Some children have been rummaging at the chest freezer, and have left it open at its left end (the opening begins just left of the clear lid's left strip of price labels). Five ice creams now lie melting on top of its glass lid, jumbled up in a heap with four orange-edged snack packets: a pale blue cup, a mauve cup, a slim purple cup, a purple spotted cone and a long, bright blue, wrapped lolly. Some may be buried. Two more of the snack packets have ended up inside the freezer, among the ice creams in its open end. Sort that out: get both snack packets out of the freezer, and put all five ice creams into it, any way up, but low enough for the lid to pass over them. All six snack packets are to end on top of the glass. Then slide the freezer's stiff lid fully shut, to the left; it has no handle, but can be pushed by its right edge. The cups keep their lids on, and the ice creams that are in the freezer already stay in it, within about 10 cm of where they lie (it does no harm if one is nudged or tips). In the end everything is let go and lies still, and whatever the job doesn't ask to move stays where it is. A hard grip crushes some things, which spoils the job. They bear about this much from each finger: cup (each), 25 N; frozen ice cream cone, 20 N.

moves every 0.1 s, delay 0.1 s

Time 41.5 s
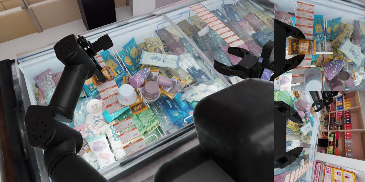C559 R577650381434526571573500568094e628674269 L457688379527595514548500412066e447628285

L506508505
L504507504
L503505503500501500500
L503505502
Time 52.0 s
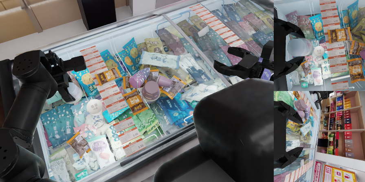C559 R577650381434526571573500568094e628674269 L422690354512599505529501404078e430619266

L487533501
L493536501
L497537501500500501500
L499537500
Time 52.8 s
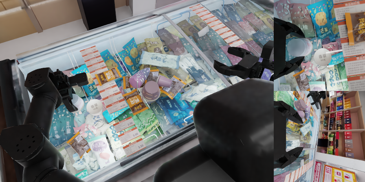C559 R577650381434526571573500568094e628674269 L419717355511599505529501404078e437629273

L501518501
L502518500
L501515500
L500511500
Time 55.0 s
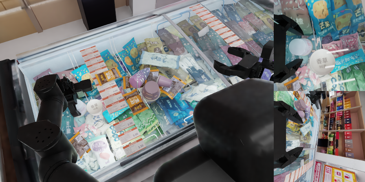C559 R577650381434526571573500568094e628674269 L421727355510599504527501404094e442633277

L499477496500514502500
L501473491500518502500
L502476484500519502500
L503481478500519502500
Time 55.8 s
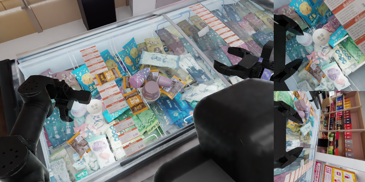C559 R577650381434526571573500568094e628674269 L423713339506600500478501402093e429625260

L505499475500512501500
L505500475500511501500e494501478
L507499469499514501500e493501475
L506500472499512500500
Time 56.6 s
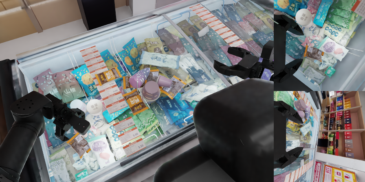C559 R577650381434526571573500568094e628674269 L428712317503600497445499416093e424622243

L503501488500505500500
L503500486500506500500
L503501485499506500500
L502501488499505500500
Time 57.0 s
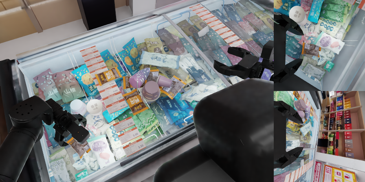C559 R577650381434526571573500568094e628674269 L429712312503600497439499421093e423621240

L502501490499504500500
L501500492
L501500493500503500500
L501501493500503501500
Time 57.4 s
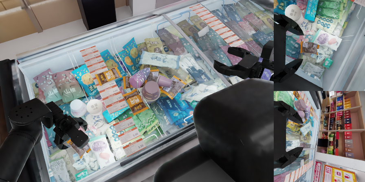C559 R577650381434526571573500568094e628674269 L429712309503600496435499424093e423621238

L502501493500503501500
L502501493
L500501495
L500501498
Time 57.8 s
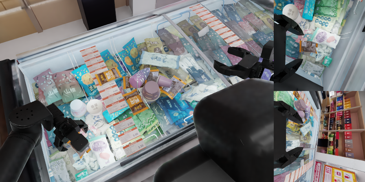C559 R577650381434526571573500568094e628674269 L430712307502600496433498425093e423621237

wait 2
L497511501500501499494
L495521504500501499494
L496516502500500500490
L499514500500500500492
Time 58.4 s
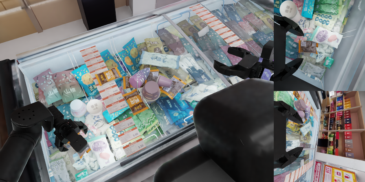C559 R577650381434526571573500568094e628674269 L429718308503600497432499426087e423622238

L499515500500499500495
L500516499
L500513499
L500511500
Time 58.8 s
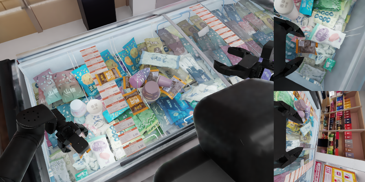C559 R577650381434526571573500568094e628674269 L429723308503600497433500426082e424624240

L499509500
L500507500
L500507500
L500507500
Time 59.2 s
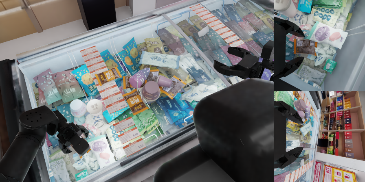C559 R577650381434526571573500568094e628674269 L429726308503600497433500426082e424625241

L500507500
L500505500
L500502500
hold
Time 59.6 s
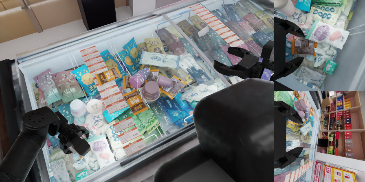C559 R577650381434526571573500568094e628674269 L429728308503600497433499426082e425626241

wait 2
L499500501500500500494
L500500501500500500494
L500500500500501500488
L500500500500501500488
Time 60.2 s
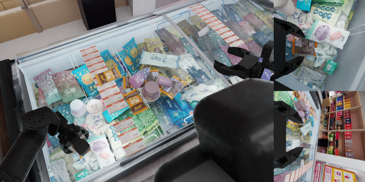C559 R577650381434526571573500568094e628674269 L428728308503600497433499426075e425626241

L500500501500500500488
L500500501500500500488
L500500500500500500488
L500500500500500500488
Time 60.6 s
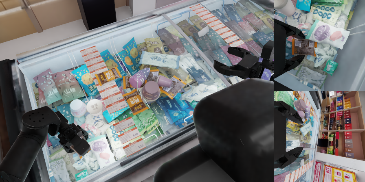C559 R577650381434526571573500568094e628674269 L428728308503600497433499426066e425626242

L500500500500500500494
L500500500500500500494
L496497502500500500494
L493494504500500500504
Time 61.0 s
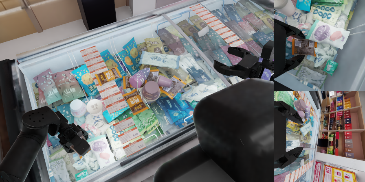C559 R577650381434526571573500568094e628674269 L428728308503600496433499426066e425626242

L489486508
L486480511
L487473511
L491468508
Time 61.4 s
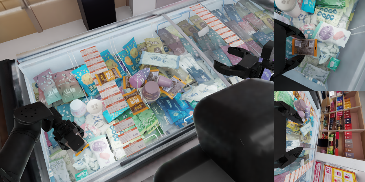C559 R577650381434526571573500568094e628674269 L423721311503600496433499426066e424624244

L495479505
L498492503
hold
hold
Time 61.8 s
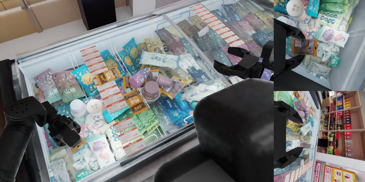C559 R577650381434526571573500568094e628674269 L422716312503600497433499426066e424621243

L502487502
L504475504
L507459509
L509449511
L515449519
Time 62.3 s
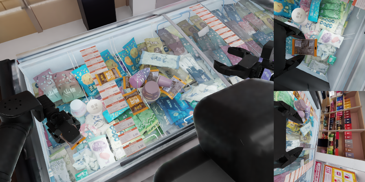C559 R577650381434526571573500568094e628674269 L425701314503600495433499426066e423618243

L521453524
L525467526
L525478526
L525485524e504503520
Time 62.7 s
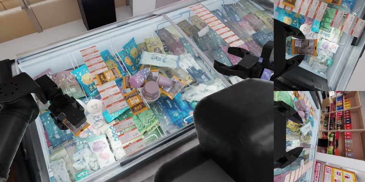C559 R577650381434526571573500568094e628674269 L434687323503600496433499426066e423615247

L515490516e503503513
L517496516
L522498521
L528498527
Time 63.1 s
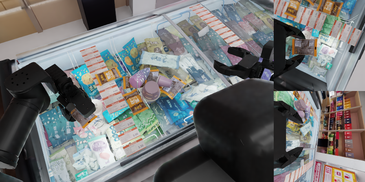C559 R577650381434526571573500568094e628674269 L442685331503600496433499426066e425615253

L516498516
L516499516500501500500
L521500522
L528500526
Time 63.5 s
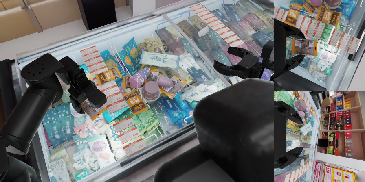C559 R577650381434526571573500568094e628674269 L450684339503600497432499427066e428616261

L515500515
L515503515
L520506521
L525506523e515498525
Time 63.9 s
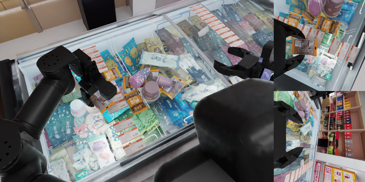C559 R577650381434526571573500568094e628674269 L458685347503600497432499427066e432617269

L515505515e510496517
L509507512
L509510511
L510511509
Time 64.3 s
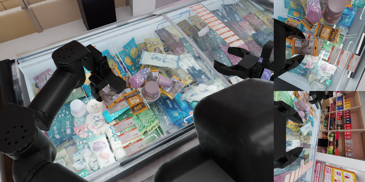C559 R577650381434526571573500568094e628674269 L464688353503600497432499427066e436617276

L507509507
L505508506
L504507505
L504506504
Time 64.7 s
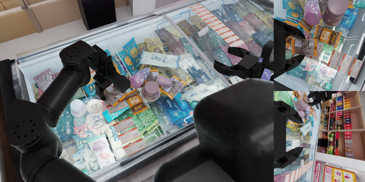C559 R577650381434526571573500568094e628674269 L466691355503600497432499427066e439618279

L504505504
L503505504
L503505504
L503504503
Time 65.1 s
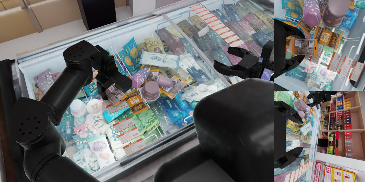C559 R577650381434526571573500568094e628674269 L468692357503600497432499427066e440619281

L502503502
hold
hold
hold
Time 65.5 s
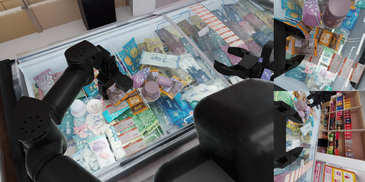C559 R577650381434526571573500568094e628674269 L468693357503600497432499427066e440619282

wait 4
L500500500500500500528
L500499500500500500528
L500499500500500500523
L500498500500500500510
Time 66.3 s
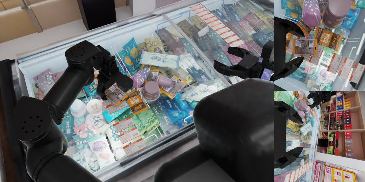C559 R577650381434526571573500568094e628674269 L468693357503600497432499427092e440619281

L504491499501496499500
L508485499502492499500
L516477499503488499500
L522472499503484498500
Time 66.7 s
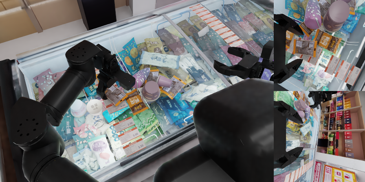C559 R577650381434526571573500568094e628674269 L471688357503600499442501419094e438618279

L527472499504483497500
L528475498504483497500
L532480497503484497500
L533482497503484497500
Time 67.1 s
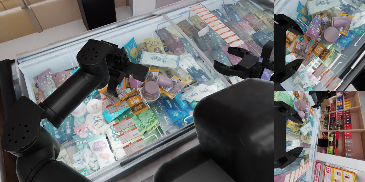C559 R577650381434526571573500568094e628674269 L482679357506600505466507406094e437616278

L537485497503484497500e506494509
L538488497503484497500e510495513
L523493497502492499500
L522495497501493498500
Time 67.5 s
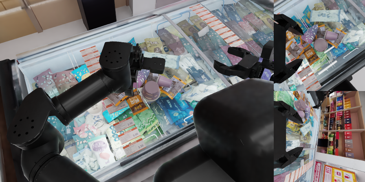C559 R577650381434526571573500568094e628674269 L495674356508599510485511402094e440616282

L524495498502489497500
L528495497502491497500
L516497498501495498500
L513497500501496499500
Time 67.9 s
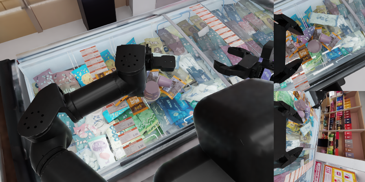C559 R577650381434526571573500568094e628674269 L503673356510599513499514401094e444617286

L512497500501495499500
L514497499501496498500
L511498499501496498500
L510498499500497499500
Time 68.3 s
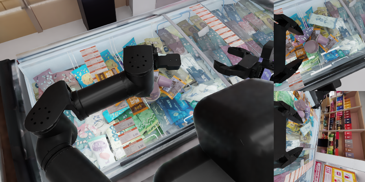C559 R577650381434526571573500568094e628674269 L507672356510598515507514401094e446617288

L508498499500498499500
L507498499501498499500
L507498500501497499500
L508498499
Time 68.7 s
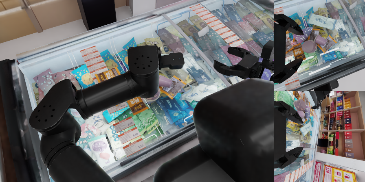C559 R577650381434526571573500568094e628674269 L510672355511598516511515402094e448618290

L505498500500499499500
L503498500
hold
hold
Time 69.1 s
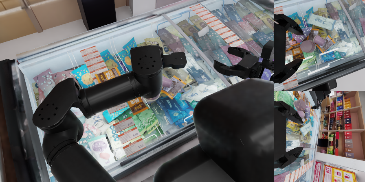C559 R577650381434526571573500568094e628674269 L511672355511598516512515402094e450619291

hold
L502512503499500500500
L503524505498500500500
L501520503
L501517502
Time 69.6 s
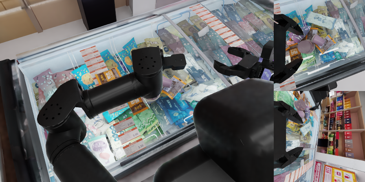C559 R577650381434526571573500568094e628674269 L512678357511598514512513402094e451621291

L502518503
L502520501
L501516501
L501512502
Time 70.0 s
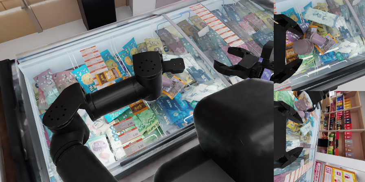C559 R577650381434526571573500568094e628674269 L512684358511598515513513402094e452625291

L501510501
L501508501
L501507501
L500507501
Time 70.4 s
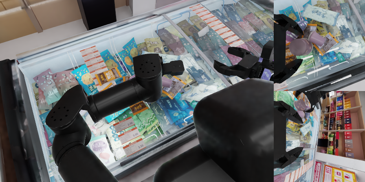C559 R577650381434526571573500568094e628674269 L513687358511598515513513402094e453627291

L500507501
L500507500
L500504500
L500502500
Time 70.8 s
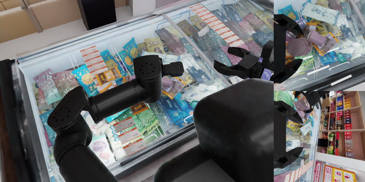C559 R577650381434526571573500568094e628674269 L513689359511598514513513402094e453628291

hold
hold
L500501500499500500494
L500501500499500500494
L500500500500500500488
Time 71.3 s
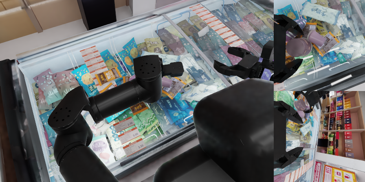C559 R577650381434526571573500568094e628674269 L513690359511598514513513402091e453628291

L500500499500501500488
L500500499500501500488
L499500500499500500488
L499500500499500500494
